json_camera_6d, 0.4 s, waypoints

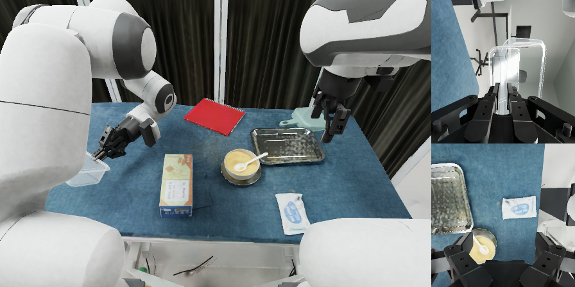R 254 -40 604, -3 72 69, -3 69 -72, 85. L -351 38 745, -55 65 -53, -3 -65 -76, 10. Camera 686, 2 -71 -71
{"right": {"position": [0.254, -0.040, 0.604], "rotation": [0.999, 0.036, -0.002, -0.026, 0.689, -0.724], "gripper": 0.085}, "left": {"position": [-0.351, 0.038, 0.745], "rotation": [0.837, 0.400, -0.373, -0.029, -0.649, -0.761], "gripper": 0.010}}

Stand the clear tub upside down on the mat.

{"right": {"position": [0.254, -0.040, 0.604], "rotation": [0.999, 0.036, -0.002, -0.026, 0.689, -0.724], "gripper": 0.085}, "left": {"position": [-0.359, 0.043, 0.736], "rotation": [0.836, 0.400, -0.376, -0.008, -0.676, -0.737], "gripper": 0.000}}
